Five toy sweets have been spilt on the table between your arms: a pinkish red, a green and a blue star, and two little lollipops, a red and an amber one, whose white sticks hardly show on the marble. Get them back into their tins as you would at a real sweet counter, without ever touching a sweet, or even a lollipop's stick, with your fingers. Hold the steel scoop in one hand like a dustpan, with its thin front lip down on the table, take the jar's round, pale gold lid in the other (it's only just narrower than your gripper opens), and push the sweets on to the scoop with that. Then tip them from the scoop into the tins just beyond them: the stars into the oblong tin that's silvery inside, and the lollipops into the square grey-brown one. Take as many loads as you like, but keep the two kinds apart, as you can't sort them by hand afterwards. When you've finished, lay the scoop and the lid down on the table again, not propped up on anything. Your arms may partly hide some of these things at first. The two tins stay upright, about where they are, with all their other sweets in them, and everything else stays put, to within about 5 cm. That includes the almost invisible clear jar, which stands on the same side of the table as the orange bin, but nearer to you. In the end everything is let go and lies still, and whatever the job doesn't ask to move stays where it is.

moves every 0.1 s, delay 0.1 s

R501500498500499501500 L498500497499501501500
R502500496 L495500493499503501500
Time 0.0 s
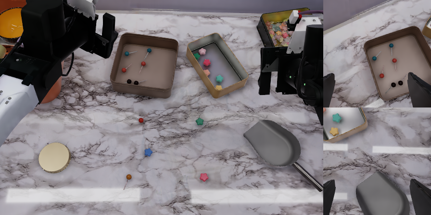C564 R572659349498568573600500503085 L467641374541531586589506455085

R505500490501496503500 L488500483497507503500
R508499485501494505500 L482498474496511505500
R510496479503492506500 L474494464495515506500
R508489478505490507500 L472487456496518506500
R503488482505490506500 L482486461497516505500
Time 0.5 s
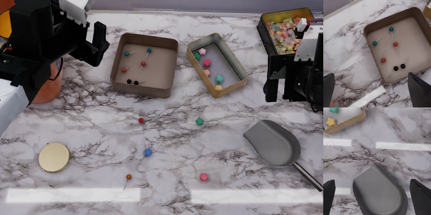C564 R577662343493569572600504505085 L459643369546540580585507448085

R501489483505489507500 L484491459496518505500
R501493481504488507500 L485496458494520506500
R501496482503489506500 L485496464495517505500
R502495480503489507500 L482492461496518505500
R501493479504487507500 L484487458497520504500
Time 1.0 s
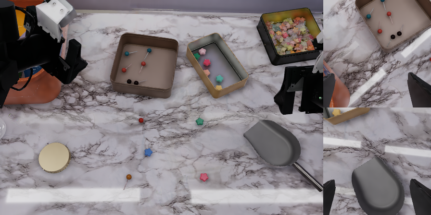C564 R580660338482566573598511514085 L451646357554550567575507434085

R500496481503489507500 L487485463499518503500
R499499480503489507500 L486492461499518503500
R497503480503488507500 L488501459498519503500
R498504480503488507500 L488505461497518503500
R500508480503489507500 L487512461497517503500
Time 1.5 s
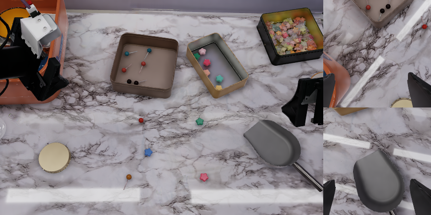C564 R584662331472563572596519521085 L443648347561558554563507422085

R498509481504488507500 L489517461497517503500
R497513480504488507500 L488523461497518502500
R495508485504489505500 L493518466497515501500
R495507486505489505500 L493519467497515500500
R496508486505489506500 L493521467497515500500
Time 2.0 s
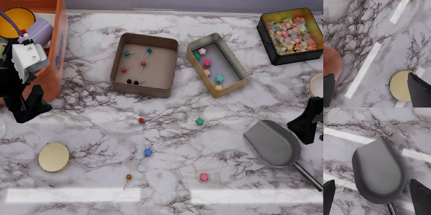C564 R586669325462560570592524529085 L435657337564565541549507413085

R499513483505489507500 L490528464495515500500
R497510485504491506500 L493523469495512499500
R496511485504489506500 L494523469495513499500
R496513485504489507500 L493525470495514499500
R498517483503489508500 L489531466493514500500
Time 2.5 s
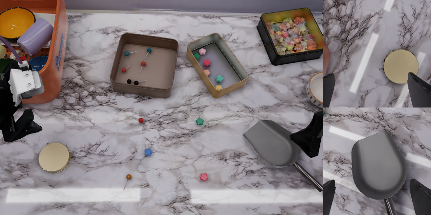C564 R589674320455556569589526536085 L430668328565570530536506407085

R496515485502491508500 L492526471493512499500
R495515484502490509500 L492527471494511500500
R495515483503489509500 L491529471494511501500
R497518481503489510500 L489534469493511501500
R496522480503489511500 L491539473493509501500
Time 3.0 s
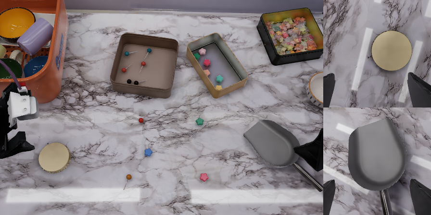C564 R592681316448554566585531542085 L425678321566573519526503403085

R495520480504489511500 L494538478494508500500
R494516482505490510500 L497534483496506500500
R492508487505492509500 L497522491499504500500
R490504490505494508500 L497518495
R490502493504495507500 L498516497
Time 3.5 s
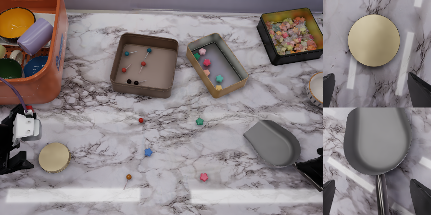C564 R593690310439551561579534550085 L423690315565575511518499402085

R491503494503497508500 L500517496
R491503494502498508500 L501516496498500498500
R491501495502498509500 L501512496498499498500
R492499495502499508500 L501510497498499498500
R492499497502499508500 L501509496498499498500
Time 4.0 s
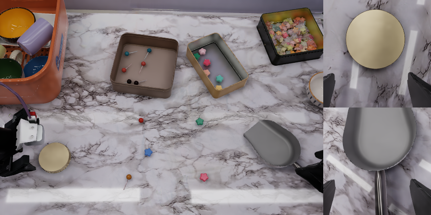C564 R594693309436549559577534554085 L423696316565575512518501402085

R492498498502500508500 L501509495497499497500
R491499498501500508500 L502510494497499497500
R490497498501501508500 L502507494497499497500
R491496498501501508500 L502504494497499497500
R492494499501502508500 L502500495497499498500
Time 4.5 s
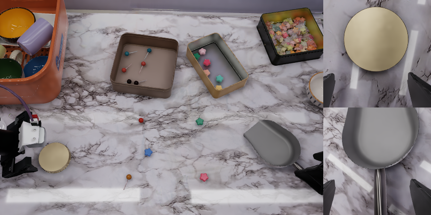C564 R593695308435549559576534555085 L423699316565575512518500402085

R493493500502502507500 L502500494497499497500
R493493500501502507500 L502499494497499497500
R493493500501502507500 L503499494497499497500
R493494500501501507500 L503499494497499497500
R494495499500501506500 L504499494497500497500
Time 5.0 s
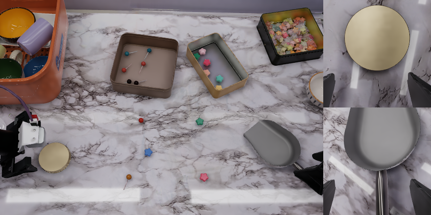C564 R593694308435546560576535555085 L422699316565575512518500402085

R495497499500500504500 L504499494497500497500
R497499499 L503499496
L503498498
L502498500
L501498501
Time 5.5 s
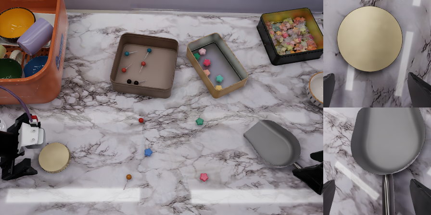C564 R591693308433543561574538555085 L423699314566574509518496402085

L501498502
L501498502
L500499502
L500499502
L500499502
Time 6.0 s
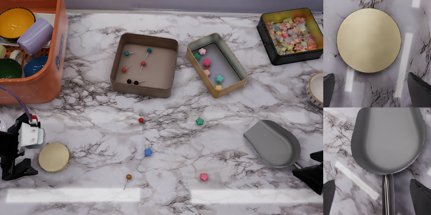C564 R591693308433543561574538555085 L423699314567574510518497402085

L499499502
L499499502
L499499502
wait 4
R501506499 L500509505
R500510499 L500519508
R500520500 L500525508
R501524501 L501526505
R503521502 L502521501
R504519503 L503513500
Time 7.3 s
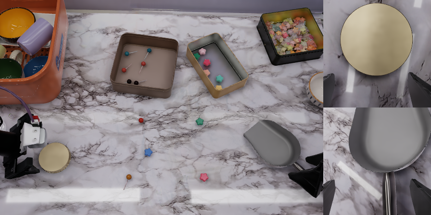C564 R590700307432543560573541554085 L422705316567574511518498402085

R505516503502500497500 L503509500
R504515503501500497500 L503507498
R504514502 L504507497
R503509503 L504506496
R504508502501500498460 L504506496
